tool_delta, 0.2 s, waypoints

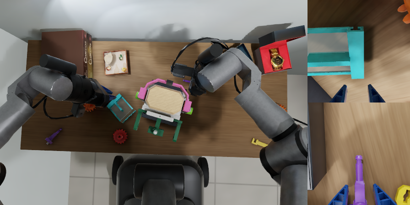R 128 839 135, -15 99 3, 25 0 97, 28. L -188 806 81, 40 91 -6, -65 33 69, 23. Camera 858, -4 100 6, 100 4 0

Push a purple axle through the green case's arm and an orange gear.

R499500501499499500472 L500500500500500500499
